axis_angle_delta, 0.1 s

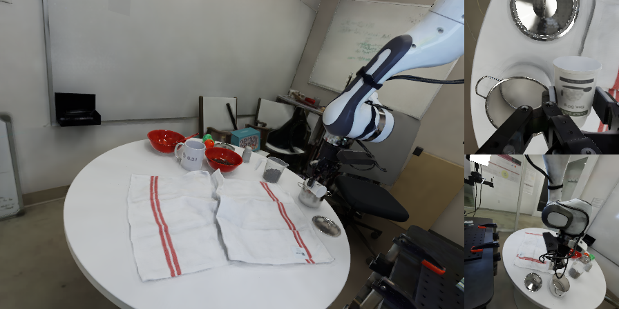R 472 -266 111, 2 0 -100, 38 92 1, 39. Camera 256 511 473, 56 -72 -41, -69 -68 25

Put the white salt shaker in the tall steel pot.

position: 0.5 -3.0 0.0; rotation: 0.01 0.91 0.42 1.5; gripper: 0.0
